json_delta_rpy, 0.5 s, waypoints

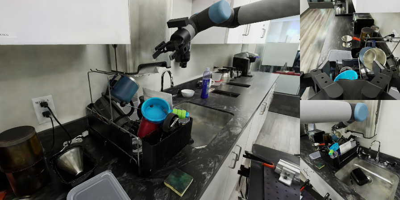R 670 200 408, 5 86 -51, 100 -5 1, 85. Camera 279 684 453, 65 -68 -35, -73 -69 -1

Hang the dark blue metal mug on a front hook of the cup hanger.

{"done": true}
